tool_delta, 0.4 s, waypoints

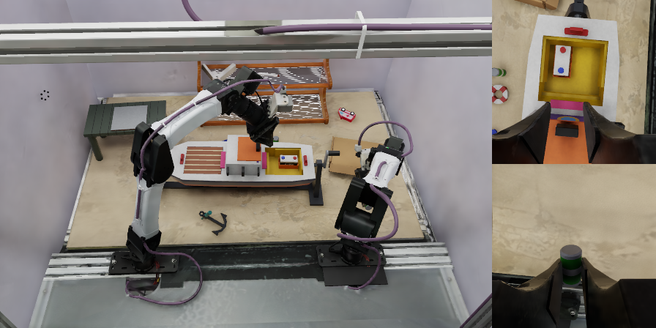R 376 1100 808, -7 94 33, 99 2 17, 21. L 72 932 921, 72 69 6, 8 0 -100, 36. Camera 1172, 0 75 66, 100 0 0

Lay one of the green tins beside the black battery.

R583377435495501511479 L397535359512498487501
